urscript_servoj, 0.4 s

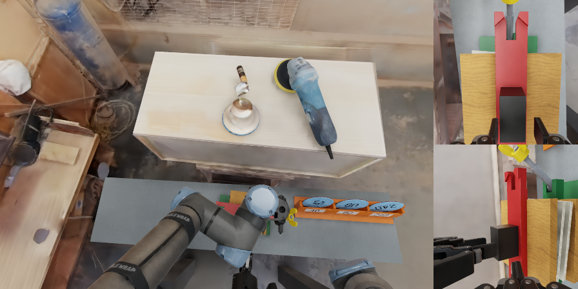R joints 24 -104 -143 -63 41 -133, 220 8 923, 86 -8 -50, -50 5 -86, 0. L joints -119 -102 -128 -40 90 -295, 322 1 917, 0 0 -100, -100 7 0, 41. Camera 252 84 1770, 35 5 -94, 6 -100 -3
servoj([0.4115, -1.8171, -2.4937, -1.0926, 0.7098, -2.3147]) # right
rq_move(255) # right
servoj([-2.0727, -1.7883, -2.2320, -0.6983, 1.5728, -5.1493]) # left
rq_move(135) # left

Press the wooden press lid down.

rq_move(254) # right
servoj([-2.0733, -1.7840, -2.2286, -0.6995, 1.5724, -5.1499]) # left
rq_move(134) # left
